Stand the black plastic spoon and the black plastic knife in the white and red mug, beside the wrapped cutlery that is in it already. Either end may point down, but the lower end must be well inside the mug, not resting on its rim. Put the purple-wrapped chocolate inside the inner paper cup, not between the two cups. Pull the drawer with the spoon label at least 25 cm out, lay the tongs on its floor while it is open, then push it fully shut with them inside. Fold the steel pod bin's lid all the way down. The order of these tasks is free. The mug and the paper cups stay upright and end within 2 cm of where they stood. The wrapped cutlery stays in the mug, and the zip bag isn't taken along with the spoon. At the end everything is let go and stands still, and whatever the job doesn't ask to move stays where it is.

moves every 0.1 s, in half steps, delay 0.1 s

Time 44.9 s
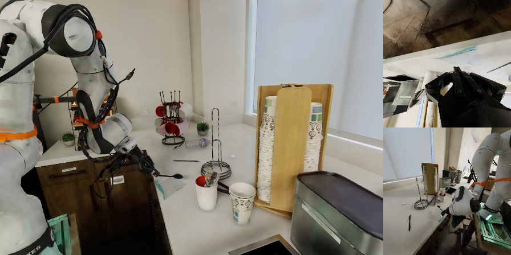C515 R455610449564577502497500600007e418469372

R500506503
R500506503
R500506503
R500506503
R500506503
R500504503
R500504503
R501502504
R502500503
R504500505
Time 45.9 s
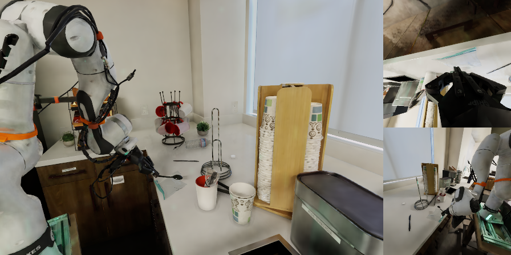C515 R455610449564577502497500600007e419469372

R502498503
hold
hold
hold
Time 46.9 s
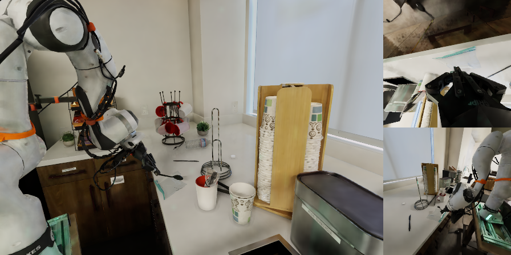C515 R457606449551586500493504600007e414467368

R524416466490480510494
R518424461489480509494
R511446461491486505494
R518440458490484513494
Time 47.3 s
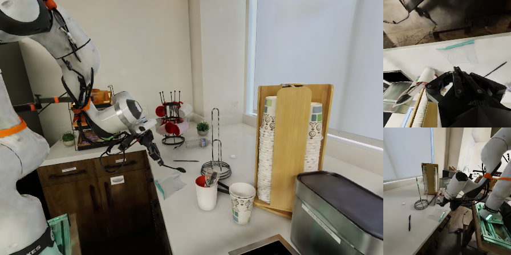C515 R462594448540592500484507598007e399462364

R524432459488480520494
R530422454485478527494
R534416453482476529494
R534414459480474533494
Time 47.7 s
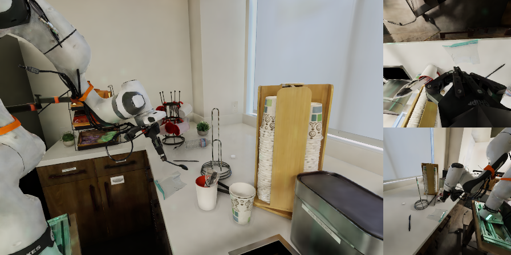C515 R467586442528596499474509596007e391461362

R532416463481474538494
R533420461481474540494
R536424465482474542494
R538430468482474545494
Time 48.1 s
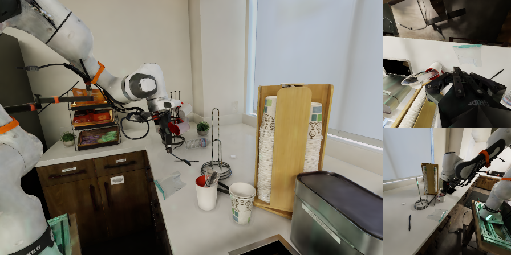C515 R474574434512599492461513591007e392460359

R542436470483474546494
R546438472482476549494
R551436471482476549494
R555440470484476548494
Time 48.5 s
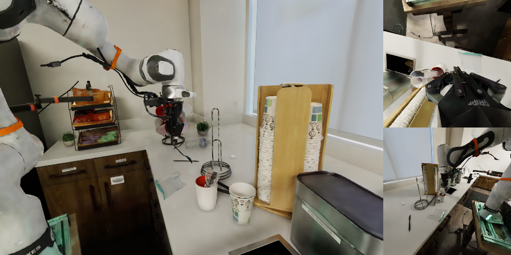C515 R480564428493598482447511584007e402462360

R559442469482476545494
R571468460481478540494
R577492455481480538494
R572508459485482532494
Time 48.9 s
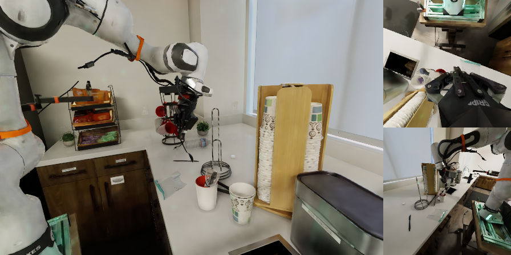C515 R488557421475593473436504577007e417466363

R567516463487486525494
R563514466489490519494
R554508471492494509494
R545502473494496505494
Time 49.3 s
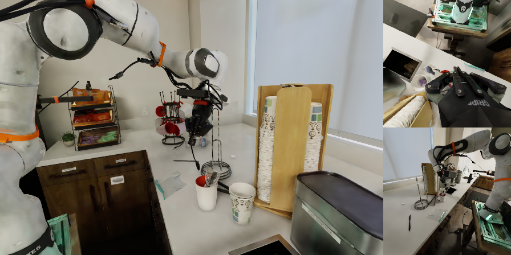C515 R497561415465588467431499572007e431473365

R531504478494498502494
R521510484494498499494
R511518489494498499494
R507524492494498499494
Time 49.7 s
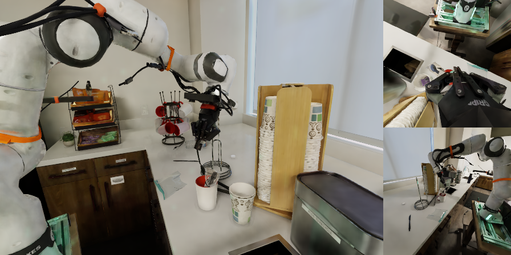C515 R502565413463587467430498572007e436477365

R506528495495498496494
R508532497496498495494
R505534496496498495494
R504536495495498494494
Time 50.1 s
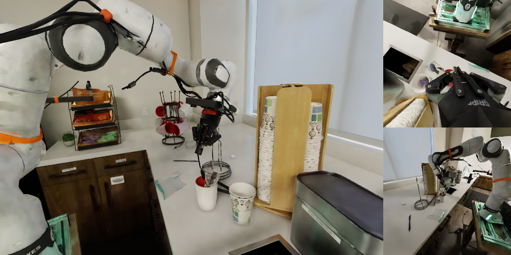C515 R502570413461586466430497572007e438478366

R502536493495498494494e493498508
R499536493495500494494
R499536493495500494494
R498534497495498494494
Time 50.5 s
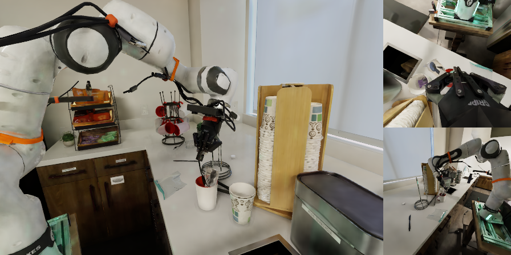C515 R503576412461586466430497572007e440480366

R496534498496498495494
R498534497495498494494
R499536496495500494494
R499536496495500494494
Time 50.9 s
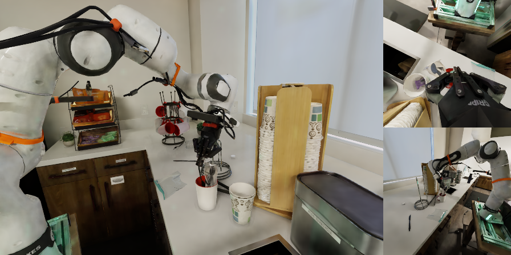C515 R503582413461586466430496571007e441481367

R501534494495500494494
R501530494494500492494
R501524494494498492494
R501514494494498492494
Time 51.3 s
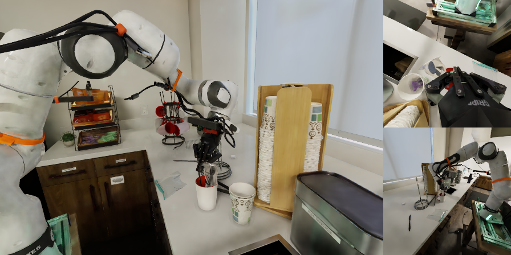C515 R502587412460586467430495571007e443482367

R502510496494500492494
R502510496494500492494
R504514495493500491494
R502516496493500491494
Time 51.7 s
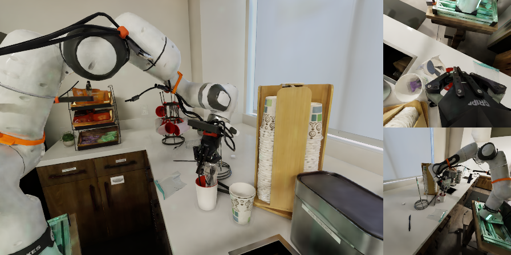C515 R502589412460586467430495571007e443483367

R502512496493500491494
R502506496494500492520
R504500495495500491520
R504498495495500491518
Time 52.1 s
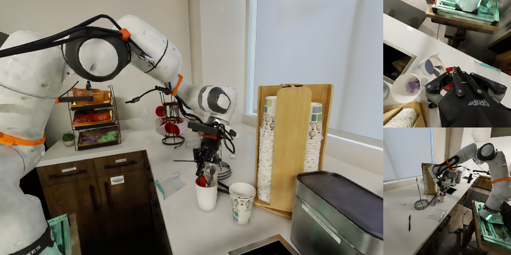C515 R502592413461586467430495571013e444483367

R502496493494500492508
R501496494494500492500
R499494496494500492500
R498494497495500494500
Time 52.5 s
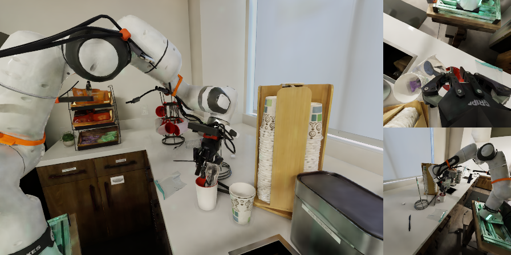C515 R503592412462586466430497571027e444483368

R496492495
R496492495
R499494496
R500498497
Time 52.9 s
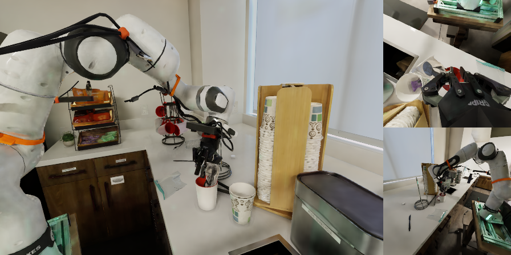C515 R503591412464586464429500571027e443483368

hold
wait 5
R507466515502502499500
R511430527
R497430555505508491500
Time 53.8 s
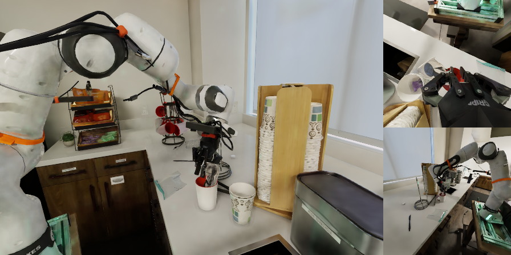C515 R503590412465587464430501571027e442482368

R478440576508512484500
R463460579508514484500
R452482585510516480500
R445498583511518479500
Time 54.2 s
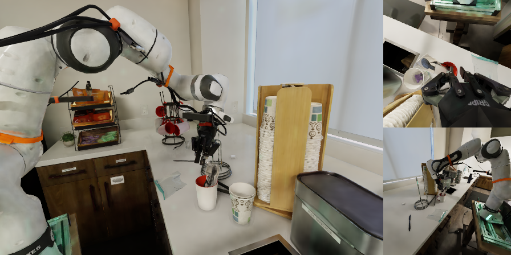C515 R503583422472590468433505574027e438479369

R443504580511520479500
R442504578510520477500
R441502581512520476500
R443502580512520476500
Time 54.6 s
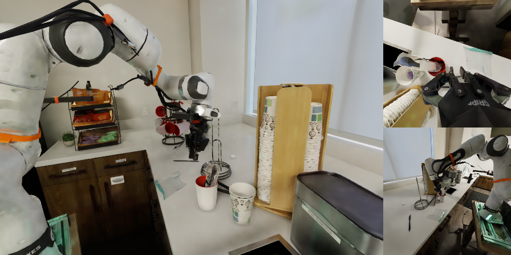C515 R497584435482595474440510579027e432476371

R442502578512520476506
R445502579512520476506
R449502575510520474500
R454504574509520473500
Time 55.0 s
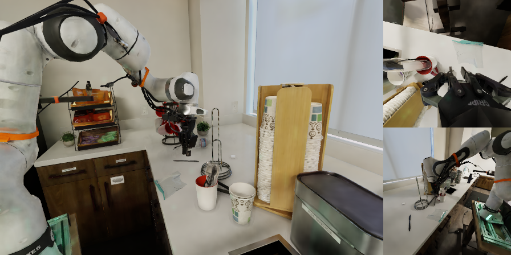C515 R489585449493598481449512585033e427473372

R458508576508518471500
R461510573509518473500
R463512577509518473500
R467516579508520471500
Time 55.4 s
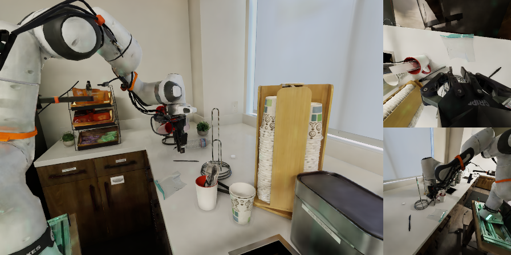C515 R483586461506599487459514590033e423472375

R472516578509518473500
R474524581509518473500
R478530583510520474500
R485536585509520473500
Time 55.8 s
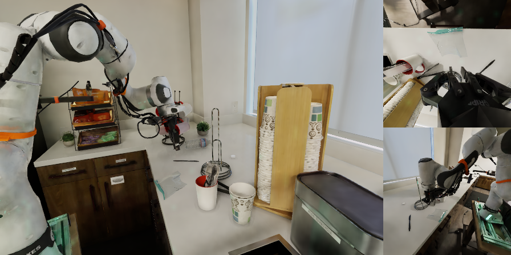C515 R477588473520598490469515594033e421473379

R489538590509520473500
R494540596509520473500
R497540601510522474500e500554581
R500544604512522473500e499560587
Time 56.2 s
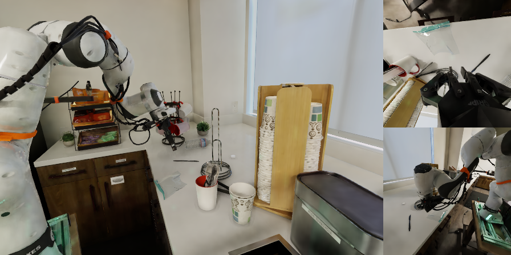C515 R473592484534594493480515597033e420476386

R503544604511522471500
R504548606509522470500
R505548605509522470500
R509550602507522469500
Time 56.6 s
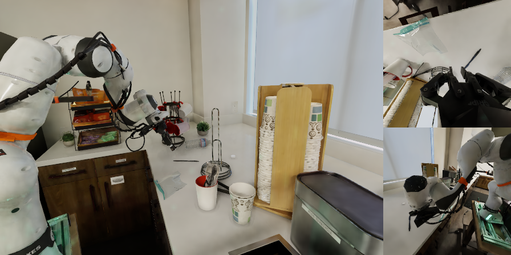C515 R470597497546589496491510599033e418483397

R509548599507524469500
R514536573504518476500
R514534570504518479500
R516530563504518479500
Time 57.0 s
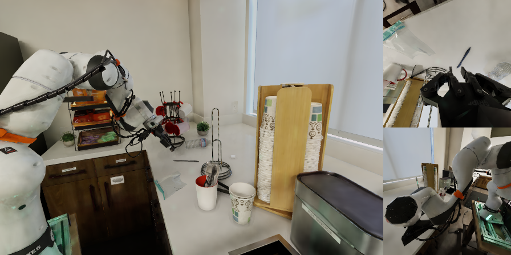C515 R468603509557582496500505600033e415493407

R517528561504518479500
R514524547502514483500
R510524543501512484500
R513520536499512486500
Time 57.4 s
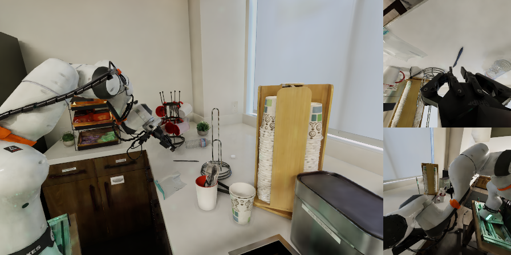C515 R468606516563578495505502600033e413500414

R513518533500512487500
R511516530499510488500
R511516527499510488500
R511516524500510490500
